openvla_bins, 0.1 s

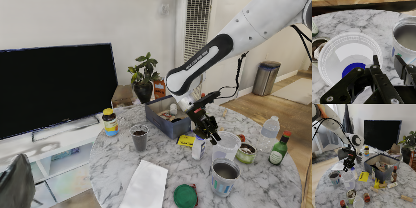R 250 151 628, 55 82 -17, -73 36 -58, 30. Camera 583, -2 -89 -46

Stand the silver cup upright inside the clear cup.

125 134 119 140 123 135 88
